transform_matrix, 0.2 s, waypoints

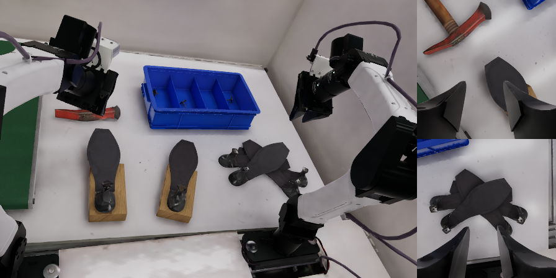R 269 -380 204, 48 -8 -87, -17 -99 -1, 35. L 326 139 151, 57 -40 -72, -52 -85 7, 48. Camera -267 192 715, 61 -39 -69, -25 -92 30
right matrix: 0.862 -0.167 0.479 0.269 -0.149 -0.986 -0.076 -0.380 0.484 -0.006 -0.875 0.204; gripper: 0.035
left matrix: 0.638 -0.516 0.571 0.326 -0.330 -0.854 -0.403 0.139 0.696 0.068 -0.715 0.151; gripper: 0.048

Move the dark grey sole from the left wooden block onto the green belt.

right matrix: 0.862 -0.168 0.479 0.269 -0.149 -0.986 -0.076 -0.380 0.485 -0.006 -0.875 0.205; gripper: 0.036
left matrix: 0.490 -0.736 0.467 0.289 -0.440 -0.672 -0.596 0.123 0.752 0.087 -0.653 0.158
